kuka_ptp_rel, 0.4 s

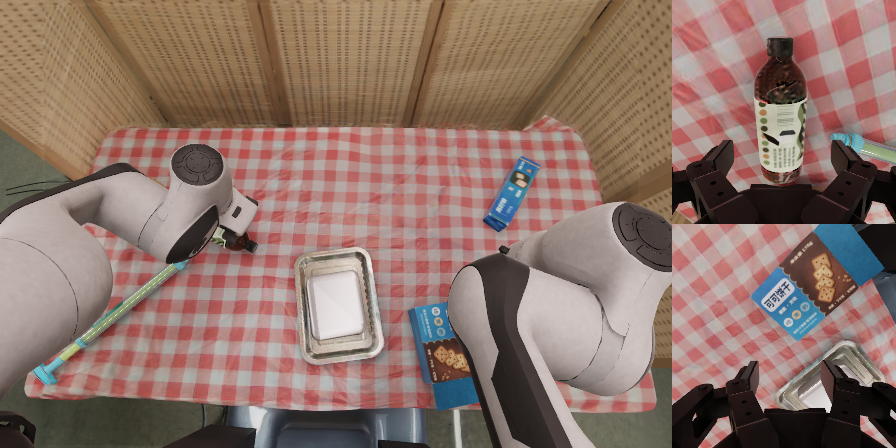R joints -16 -23 10 -149 13 126 62, 402 -268 256, 2 11 -99, -86 52 4, 55. L joints -6 14 4 -132 25 148 43, 543 254 118, 9 24 -97, -93 36 1, 85. Camera 267 -36 884, 36 2 -93, 8 -100 0

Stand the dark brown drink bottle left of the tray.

R: GRIP(55.4)
L: PTP_REL {A1 -0.31, A2 -0.05, A3 0.41, A4 -0.12, A5 -0.33, A6 0.30, A7 0.40}
L: GRIP(84.7)
